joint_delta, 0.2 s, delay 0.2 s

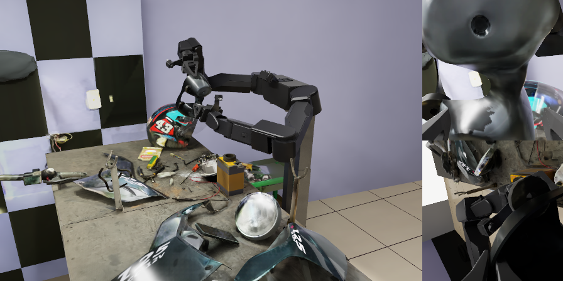R joints -93 20 41 -87 -125 -80 75, 448 -15 442, -3 82 -57, -6 -57 -82, 5. L joints 72 -45 -78 107 65 -14 17, 426 16 306, 22 -94 27, -94 -28 -21, 70. Camera 988 1686 784, -32 -88 -34, -94 34 0

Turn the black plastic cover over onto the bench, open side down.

R500500500501501500501495 L526562502493508535466499
